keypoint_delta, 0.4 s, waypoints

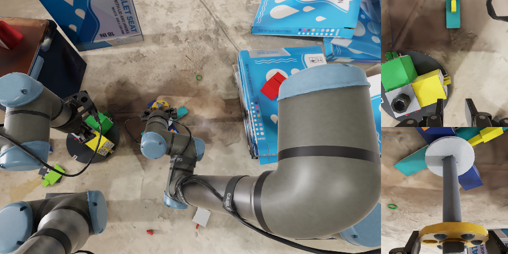R -121 757 348, -7 71 70, -100 0 -10, 76. L -350 653 205, 2 100 2, 58 0 -82, 28. Camera 945, 1 94 33, 100 -1 0

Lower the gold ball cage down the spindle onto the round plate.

R500567500460500495541501504 L500500500503500496497500504
